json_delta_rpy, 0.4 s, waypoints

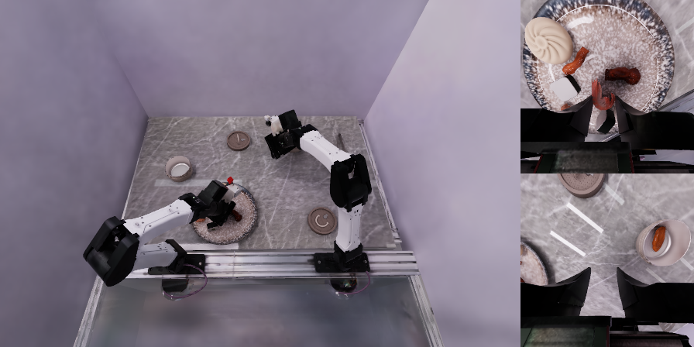R 443 -81 110, 45 36 -82, 61 -79 -1, 53. L 180 153 39, 35 -29 -89, -63 -78 0, 44. Camera -177 20 954, 52 -2 -86, -1 -100 2

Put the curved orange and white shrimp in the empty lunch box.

{"right": {"position": {"x": -56.0, "y": 31.8, "z": 1.1}, "rotation": {"roll": -0.9, "pitch": 1.4, "yaw": 2.2}}, "left": {"position": {"x": 11.9, "y": 9.1, "z": 76.6}, "rotation": {"roll": -0.3, "pitch": -0.4, "yaw": 0.4}, "grip": 0.43}}
